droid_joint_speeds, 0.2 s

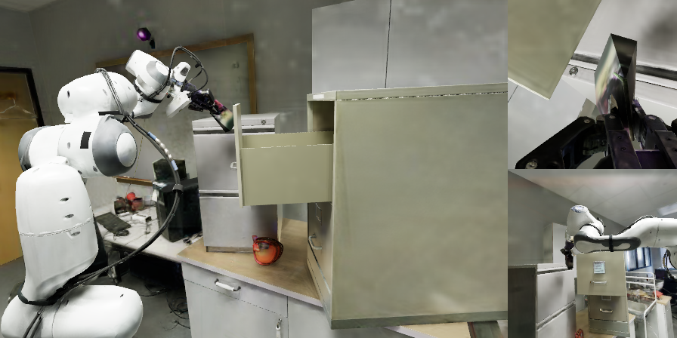R joints 29 3 -3 -77 -46 120 27, 679 186 732, 82 -28 -50, 7 92 -40, 17. Camera -177 -554 752, 81 53 -24, 54 -84 -5

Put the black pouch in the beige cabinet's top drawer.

[-0.23, 0.29, -0.01, 0.70, 0.31, 0.13, -0.87, 1.00]
